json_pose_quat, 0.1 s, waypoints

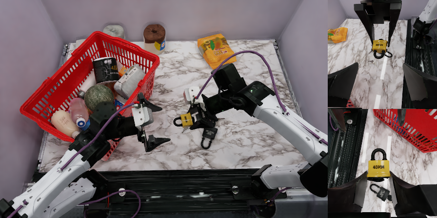R 197 -39 220, -8 82 -57, 99 15 7, 49. L 166 54 254, 24 -96 -13, -97 -22 -11, 104. Camera -162 56 938, 49 -1 -87, -2 -100 0
{"right": {"position": [0.197, -0.039, 0.220], "rotation": [0.331, -0.565, -0.681, -0.327], "gripper": 0.049}, "left": {"position": [0.166, 0.054, 0.254], "rotation": [0.377, 0.565, -0.496, 0.541], "gripper": 0.104}}

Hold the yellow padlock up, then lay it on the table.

{"right": {"position": [0.184, -0.032, 0.244], "rotation": [0.361, -0.528, -0.687, -0.346], "gripper": 0.006}, "left": {"rotation": [0.380, 0.566, -0.497, 0.537]}}
